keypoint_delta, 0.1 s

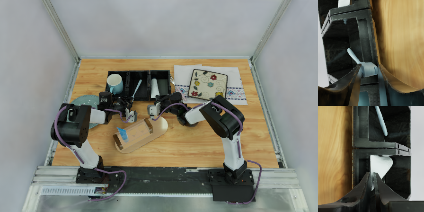R -23 890 569, -77 34 54, -3 -87 50, 3. L -161 898 554, 75 44 50, -14 84 -53, 25. Camera 952, -1 86 50, 100 1 0

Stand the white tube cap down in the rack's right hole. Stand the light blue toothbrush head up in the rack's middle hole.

R504480495496487506498494500 L499499500503479516496521490
